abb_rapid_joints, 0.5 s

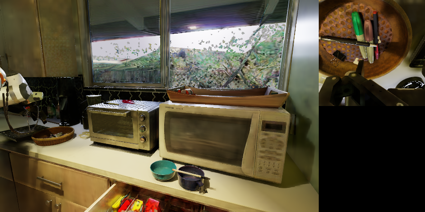R joints 50 40 -2 -73 -15 136 49, 581 608 137, 39 18 -90, -15 98 13, 88. Camera 33 -602 438, 86 48 -18, 48 -87 -1
MoveAbsJ [49.9,39.6,-2.0,-72.8,-14.9,136.3,49.3], vmax, fine, tool0;
g_MoveTo 87.8;

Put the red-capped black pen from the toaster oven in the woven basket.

MoveAbsJ [50.4,39.4,-2.8,-73.0,-15.4,136.1,49.8], vmax, fine, tool0;
g_MoveTo 88.0;
